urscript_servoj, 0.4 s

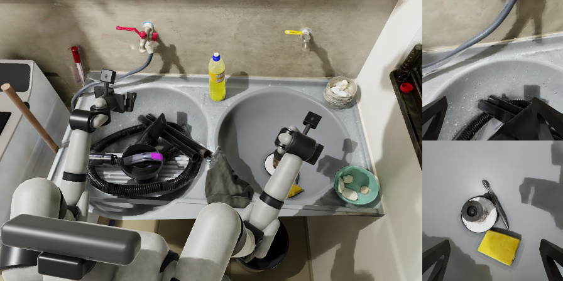R joints -7 9 29 -115 29 89 19, 539 -398 102, 52 -23 -82, -41 -91 -1, 90. L joints -2 15 7 -123 13 60 -8, 640 237 159, 88 -11 -47, -13 -99 0, 89. Torso joints 702. Base. Camera -32 -205 963, 54 10 -84, 16 -99 -2
servoj([-0.1170, 0.1628, 0.5113, -2.0150, 0.4994, 1.5564, 0.3301]) # right
rq_move(1) # right
servoj([-0.0429, 0.2547, 0.1234, -2.1490, 0.2295, 1.0402, -0.1402]) # left
rq_move(2) # left
set_torso([0.702])
set_base([0.000, 0.000, 0.0000])

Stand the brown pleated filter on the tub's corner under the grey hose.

rq_move(2) # right
set_base([0.019, 0.007, -0.0019])
